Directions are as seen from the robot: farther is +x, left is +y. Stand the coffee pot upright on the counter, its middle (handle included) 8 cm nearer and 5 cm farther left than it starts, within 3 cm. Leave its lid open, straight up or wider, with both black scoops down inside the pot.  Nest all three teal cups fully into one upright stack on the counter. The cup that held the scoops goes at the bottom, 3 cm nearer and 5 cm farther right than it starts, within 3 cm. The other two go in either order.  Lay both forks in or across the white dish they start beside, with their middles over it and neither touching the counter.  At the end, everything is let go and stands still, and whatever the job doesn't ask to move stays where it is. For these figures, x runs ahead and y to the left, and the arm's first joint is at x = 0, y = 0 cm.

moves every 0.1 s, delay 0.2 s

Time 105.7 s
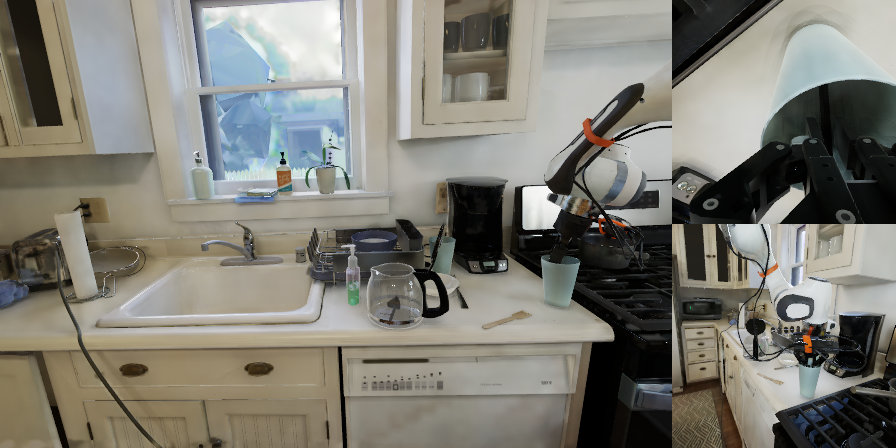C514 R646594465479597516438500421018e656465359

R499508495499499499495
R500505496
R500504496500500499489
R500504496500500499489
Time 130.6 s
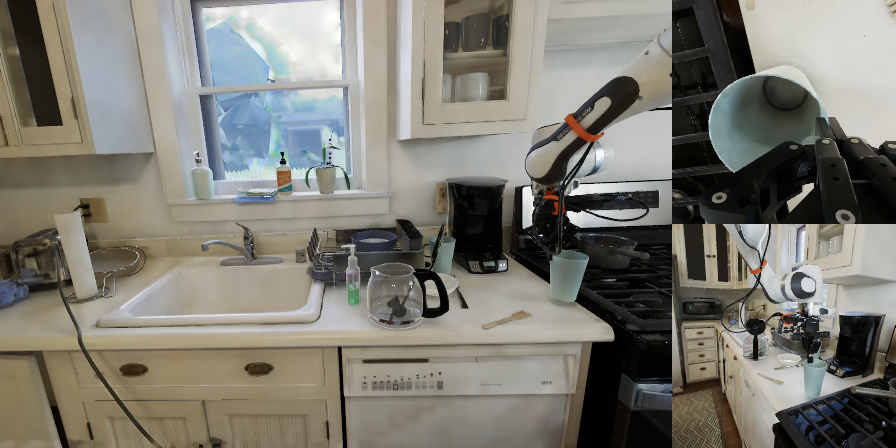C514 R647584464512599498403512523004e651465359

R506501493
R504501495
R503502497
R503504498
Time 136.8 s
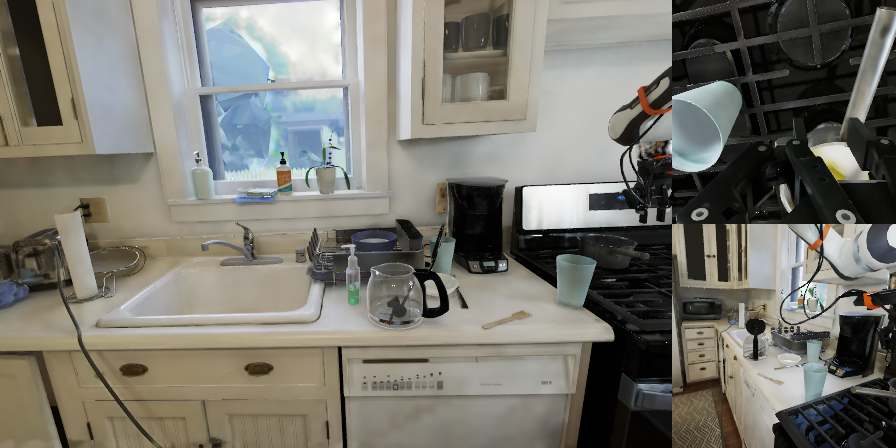C514 R722563475512599499403512521037e668470367

R539503513
R539502514
R537502513
R527504511
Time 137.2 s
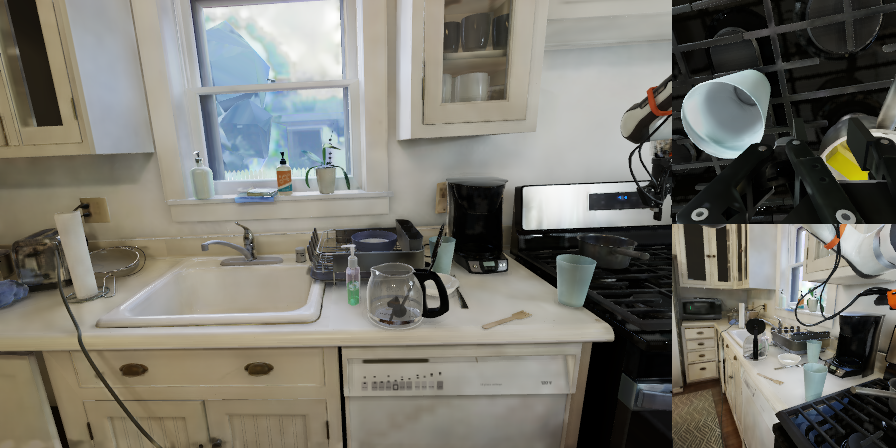C514 R733562477512599499403511521037e672474371

R521508510
R517512509
R515513508
R515513506
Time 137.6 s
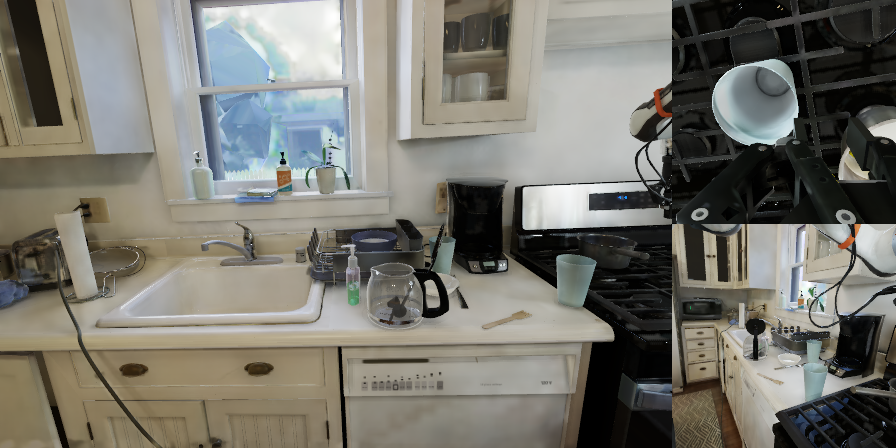C514 R742562479512599499403511521037e676478375

R514512505
R513511505
R512511505
R511511504
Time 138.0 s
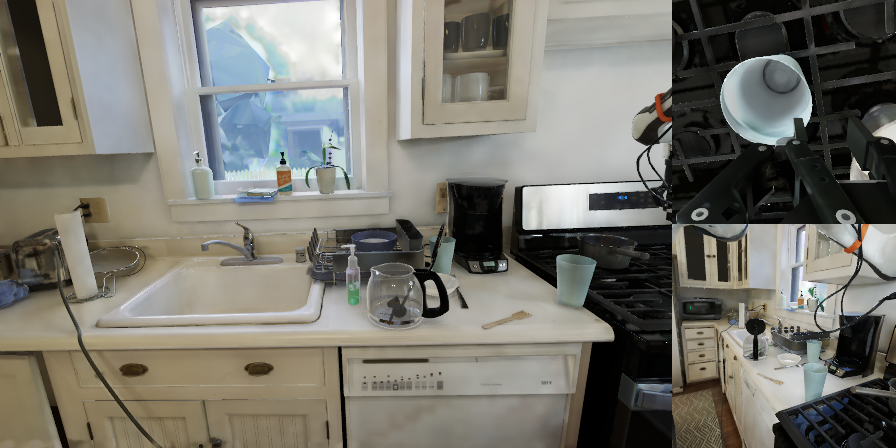C514 R745564480512599499403511521037e678481377

R509510504
R507508503
R505507503
R503506502
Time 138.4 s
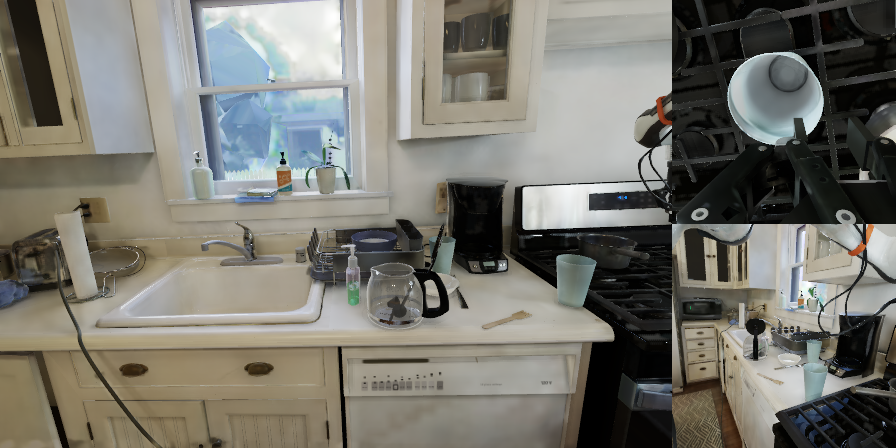C514 R747566481512599499403511521037e679482378

R503505502
R503505501
R503505501
R502505502
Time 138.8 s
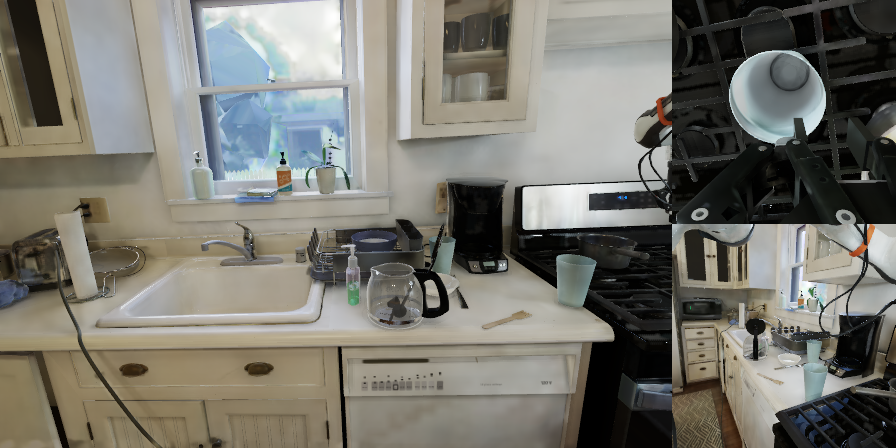C514 R748566481512599499403512521037e679483379

R502504502
R501502501
hold
hold
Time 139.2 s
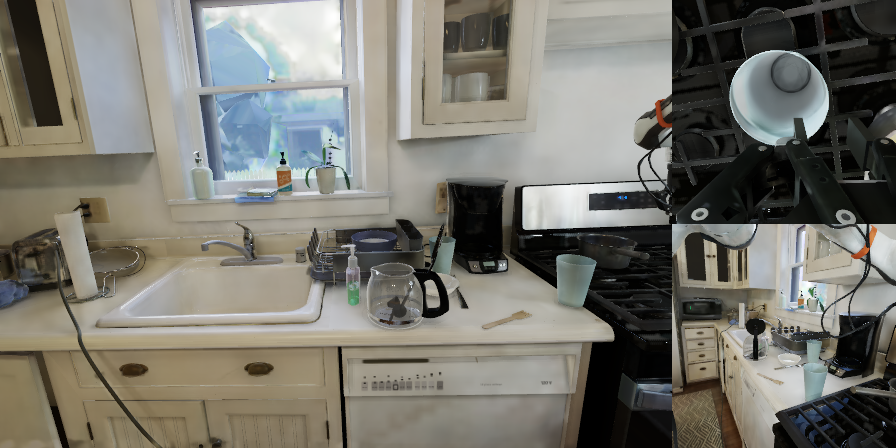C514 R749568481511599498403511521037e680484380

hold
hold
hold
hold
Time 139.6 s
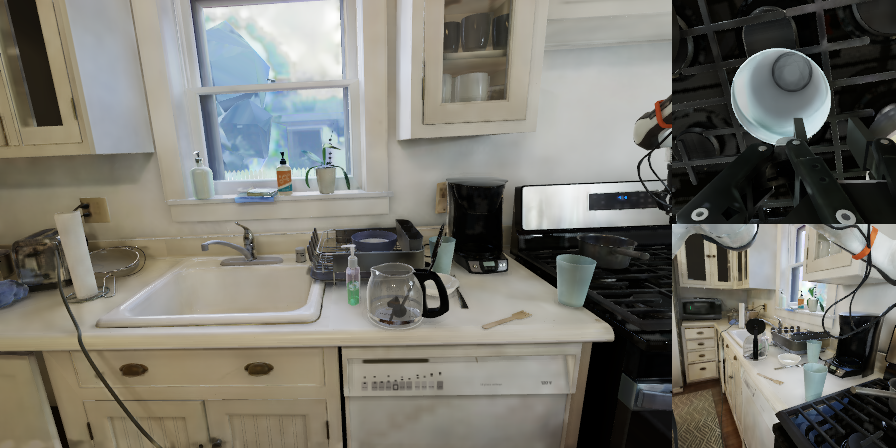C514 R749568481511599498403512521037e680485380

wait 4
R497508496
R495515493
R494519491
R495517493
R497514496502500499489
R498511498502500499489
R499509500502500499492
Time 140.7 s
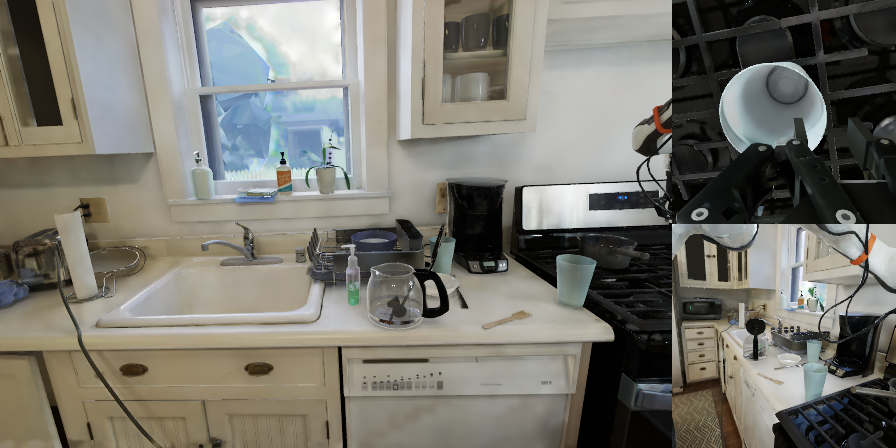C514 R747573479510599495403511520035e680485380

R500509501
R501509502503500499500
R501511502503500499500
R501510503503500498500
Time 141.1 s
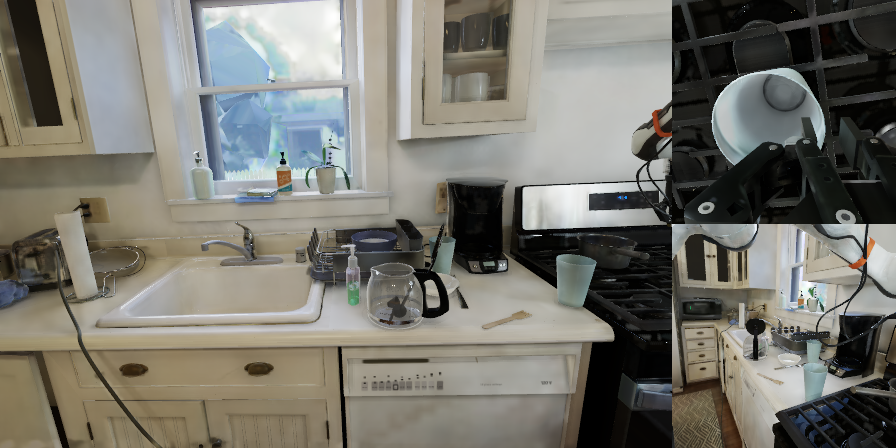C514 R747576478510599495403511520026e679485380

R501508503503500498500
R501505504503500498500
R502503504503500499500
R502502504503500499500
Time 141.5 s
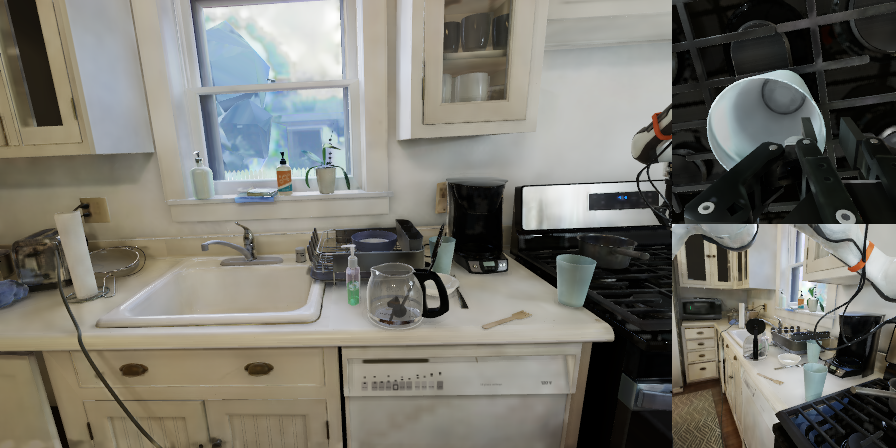C514 R747578478510599495403511520026e679485380

R502502504503500499500
R501502502
hold
hold
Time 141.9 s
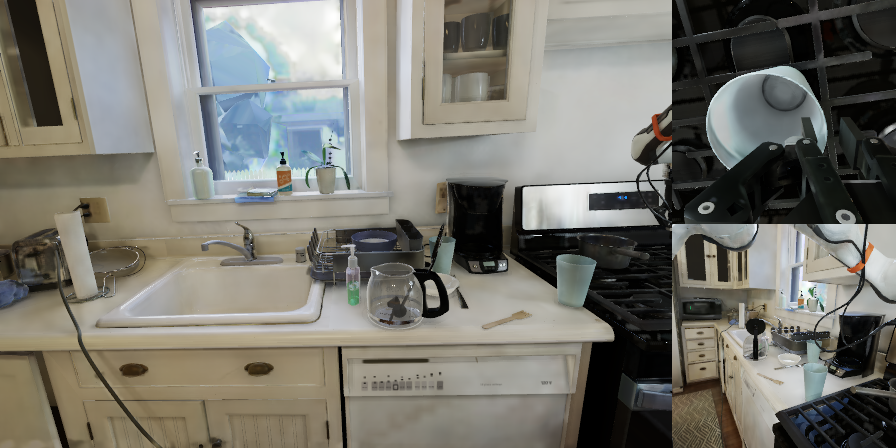C514 R747578479511599496403511520026e679485380

R499498499
R499497499
R499497499
hold
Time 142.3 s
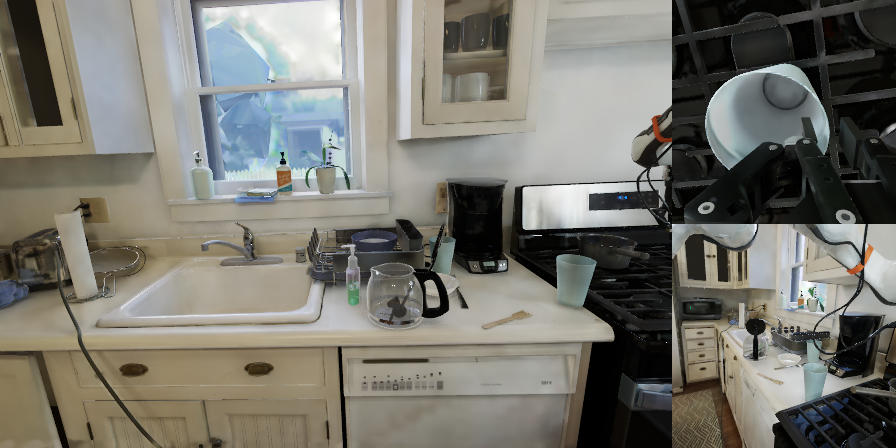C514 R747579479511599497403512520026e679485380

hold
hold
hold
hold
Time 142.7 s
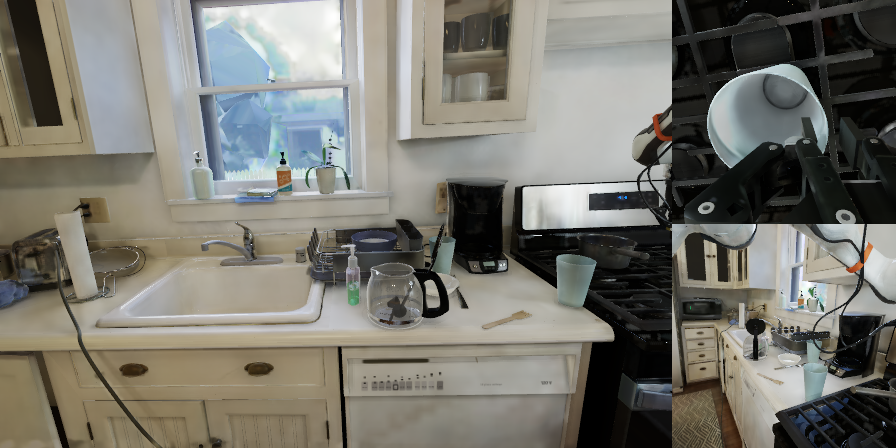C514 R747578479511599498403511520026e679484380

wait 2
R500500501500500500475
R500500501500500500475
R500500501500500499477
R500500500500500499487
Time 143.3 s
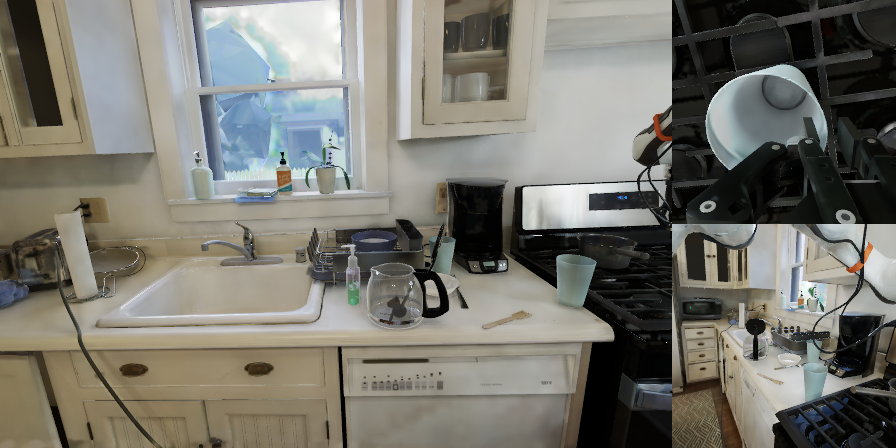C514 R747578479511599498403511520018e679484380

hold
hold
hold
hold
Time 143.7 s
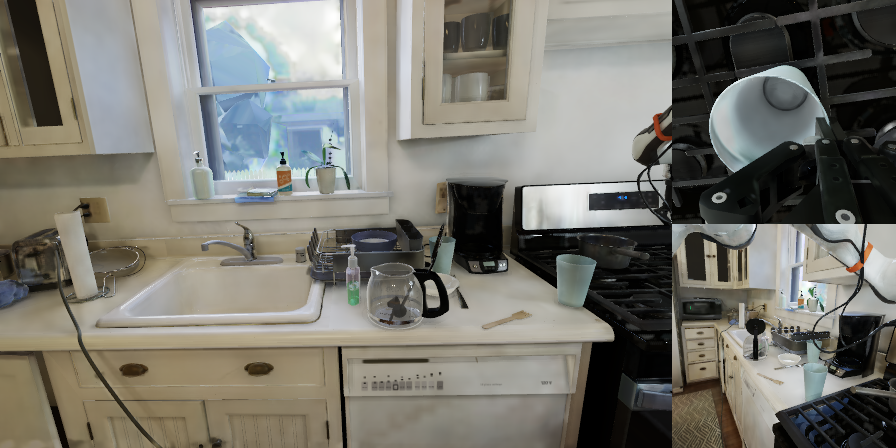C514 R747578479511599498403511520004e679484379

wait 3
R497478499
R493455499
R490434497
R488420494
R482418492
R478421491497501501496
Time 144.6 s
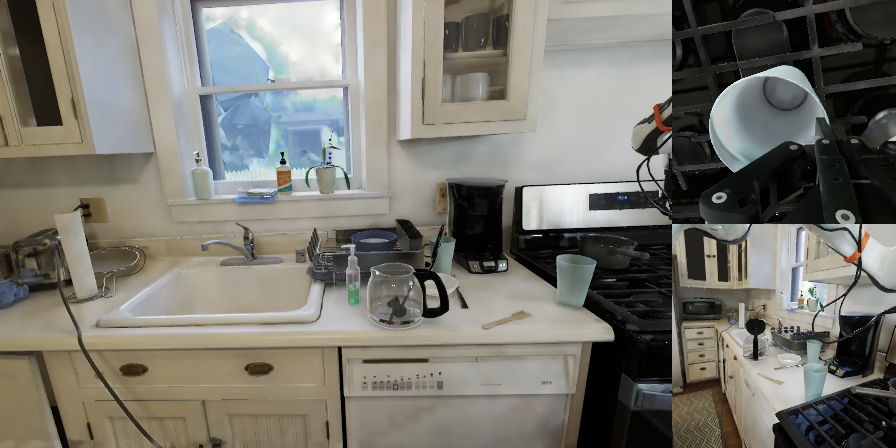C514 R745568480512599500403512520004e678481377

R470441490496501500496
R464459490496500500496
R459473489496500500496
R455486487497500500497
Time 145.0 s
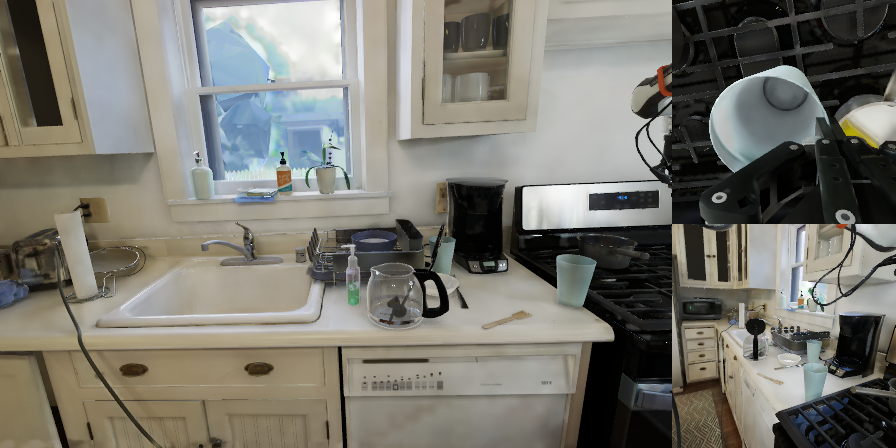C514 R738546479511599500403511521004e674475372

R453493484497501500497
R452497481497501500497
R466498484
R467498485
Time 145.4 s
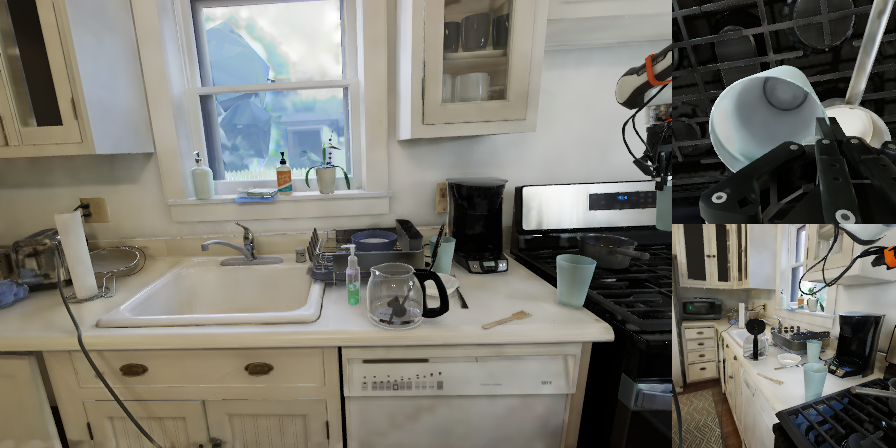C514 R724542478511599499403511521004e669471368

R466498486
R460498486
R469498490
R468497490
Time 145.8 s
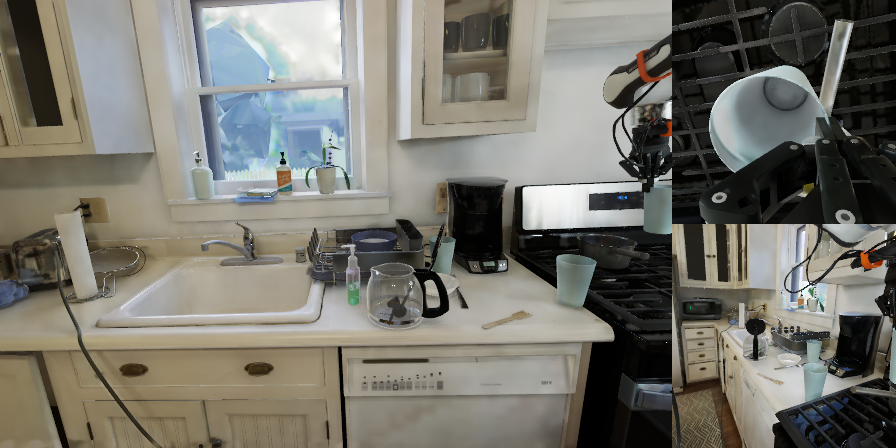C514 R712542474511599497403511521004e665467363

R467497489
R462498489
R471497491
R469497491
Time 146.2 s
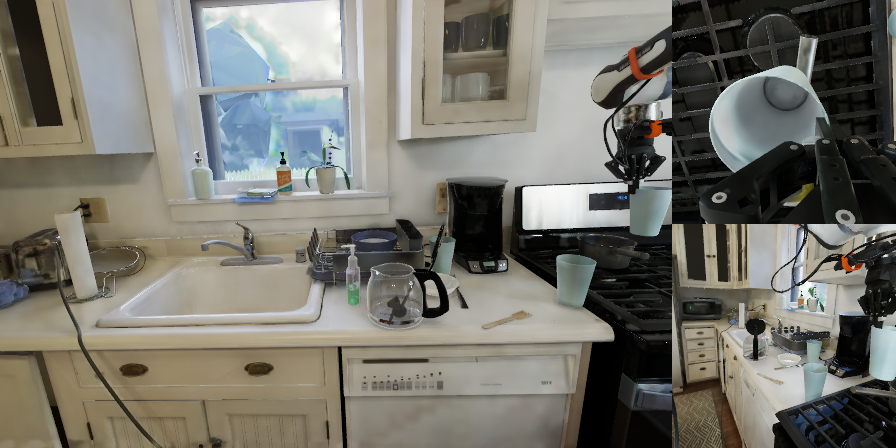C514 R700542472511599497403511521004e662465358

R467498491
R462499490
R471498492
R470499492
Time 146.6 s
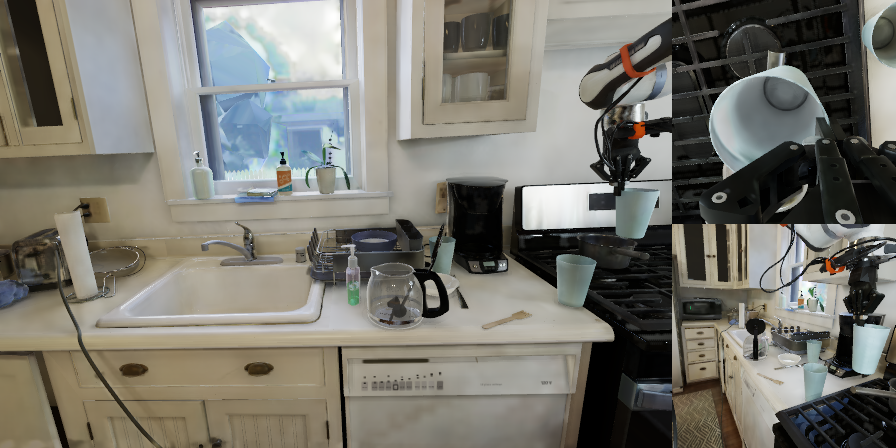C514 R689543470511599497403511521004e659463354

R469500492
R464502491
R473501493
R471502493
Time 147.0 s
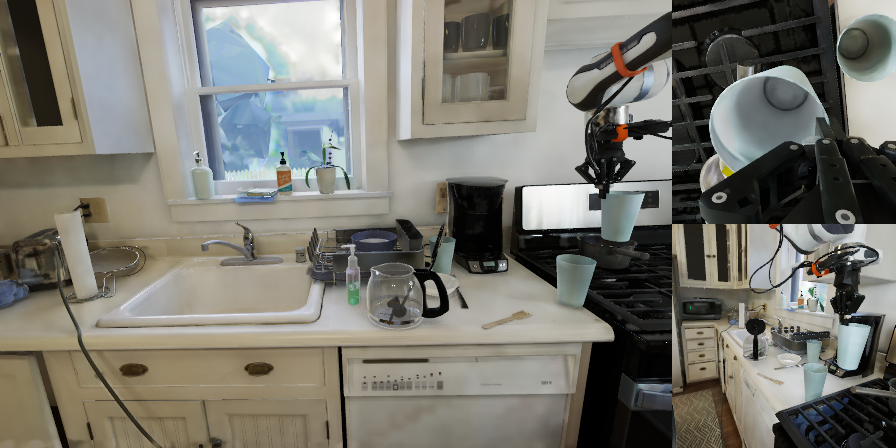C514 R677544468511599497403511521004e657461351

R470504493
R467505493
R473504495
R477503496
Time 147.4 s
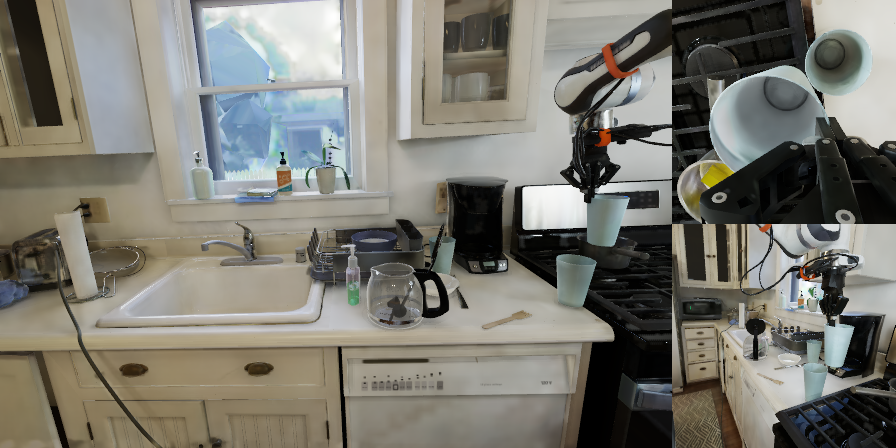C514 R666546465511599497403511521004e656461348

R482502497
R485501498
R487500498
R489499499
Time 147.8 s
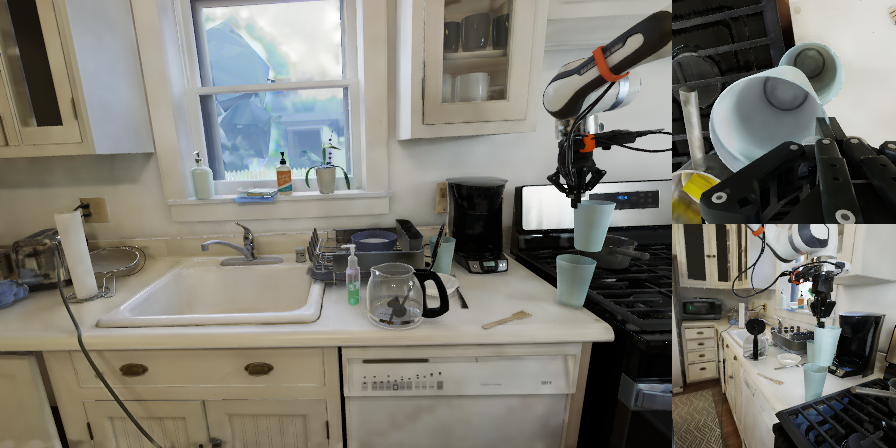C514 R657549464511599497403511520004e654460347

R492498500
R494498500
R495498500
R495498501
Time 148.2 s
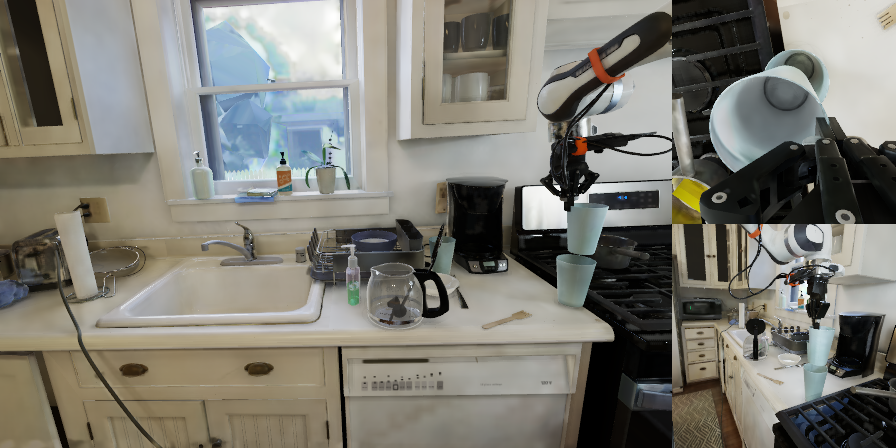C514 R653550463511599497403512520004e653460347

R495497501
R497496501
R500495502
R502495502
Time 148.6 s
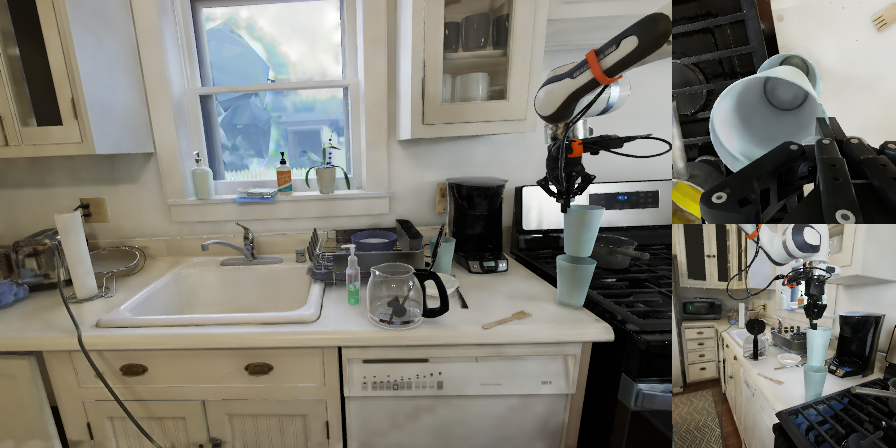C514 R650551462511599497403512521004e653460347

R503495503
R503495503
R503495503
R503495503
R503496503
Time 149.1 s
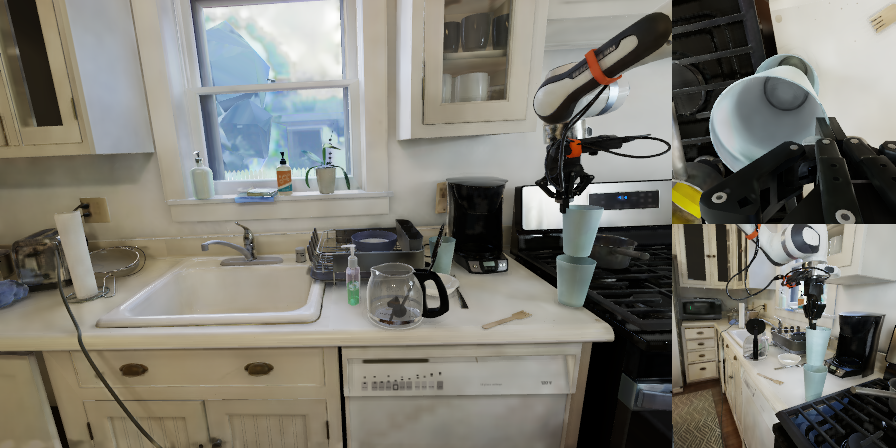C514 R650551462511599497403512521004e653460346

R502497502
R502498502
R501499502
hold
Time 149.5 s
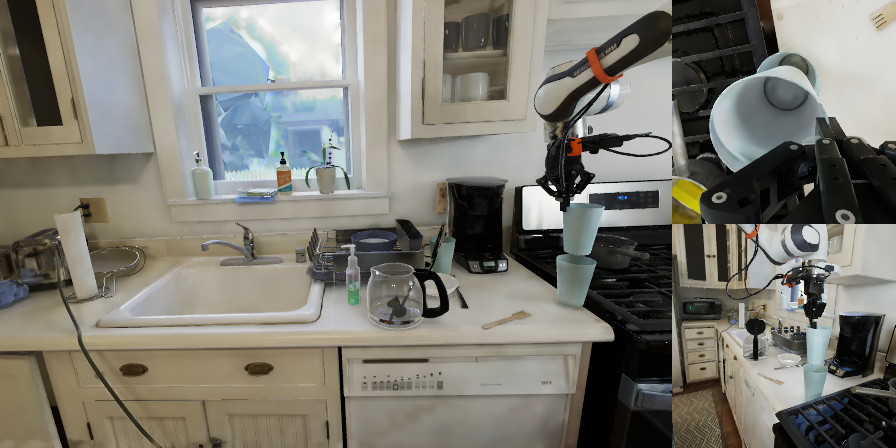C514 R650550462512599498403512521004e653460346

hold
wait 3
R500516500
R500531500
R500543500
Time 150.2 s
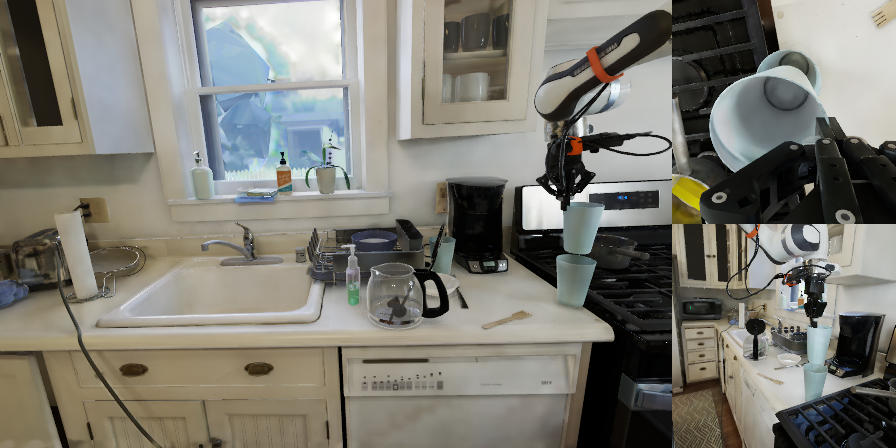C514 R650550462512599498403512521004e653460346

R500552501
R500554500
R500551500
R500536499
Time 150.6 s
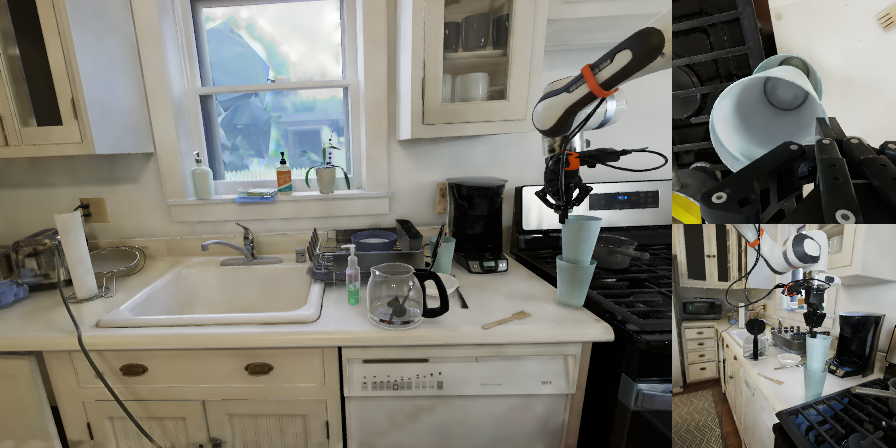C514 R650560463512599496403512521004e653461349

R500530499
R500524500
R500523499
R500521499
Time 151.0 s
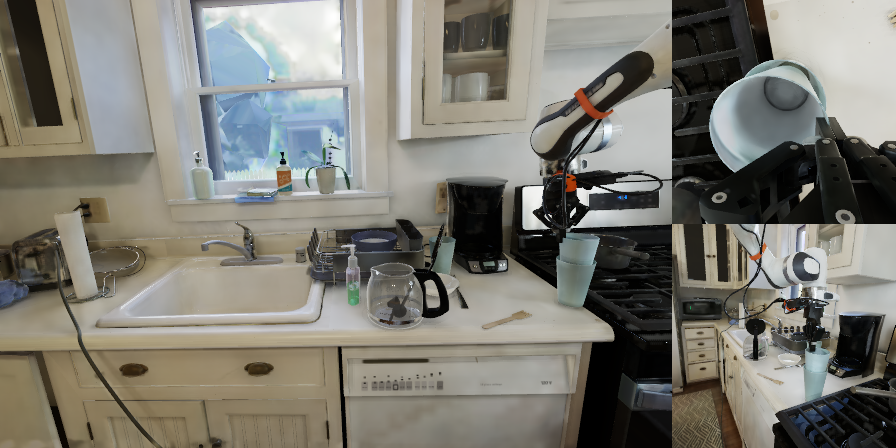C514 R650572463512599496403512520004e653462354

R500519499
R500516499
R500515499
R500514499
